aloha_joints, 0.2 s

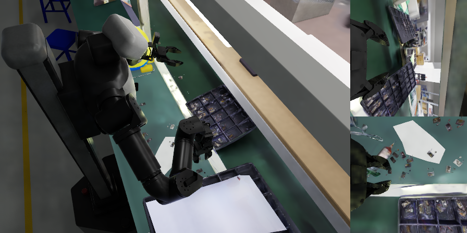R joints -28 -58 58 -129 33 62 78, 338 -257 61, 6 1 -100, 100 -1 6, 38. L joints 14 8 27 -130 6 37 -38, 485 329 226, 92 -28 -26, -29 -96 -2, 92. Camera -16 -780 1175, 23 58 -78, 93 -37 0
[0.251, 0.143, 0.465, -2.266, 0.101, 0.647, -0.665, 1.00, -0.489, -1.021, 1.020, -2.254, 0.572, 1.086, 1.356, 0.41]

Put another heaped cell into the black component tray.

[0.251, 0.143, 0.465, -2.266, 0.101, 0.647, -0.665, 1.00, -0.415, -1.064, 0.970, -2.230, 0.501, 1.047, 1.304, 0.41]
